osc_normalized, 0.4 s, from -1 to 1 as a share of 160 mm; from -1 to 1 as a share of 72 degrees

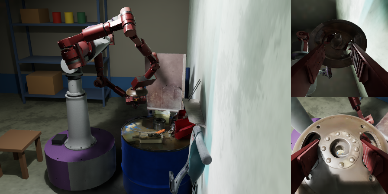R 331 -19 335, -48 51 -71, 73 68 -1, 57. L 317 52 258, 17 -77 61, 97 23 1, 38. Camera 572 -1778 923, -10 93 -34, 99 10 0

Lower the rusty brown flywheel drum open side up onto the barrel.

[0.000, 0.000, 0.000, 0.000, 0.000, 0.000, 0.66, 0.042, -0.198, 0.169, -0.005, 0.000, 0.007, 0.18]
